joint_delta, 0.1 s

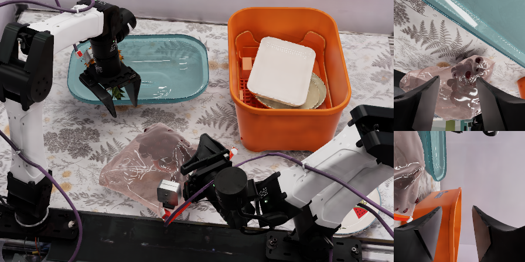R joints 105 60 14 38 65 -79, 109 -52 194, 77 64 -7, 8 1 100, 45. L joints -21 104 84 -71 2 -66, 282 157 112, -3 -4 -100, 71 -70 1, 51. Camera -694 -139 1145, 66 8 -74, 12 -99 0

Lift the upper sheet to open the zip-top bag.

R506489490430531536500 L445440502438489449511
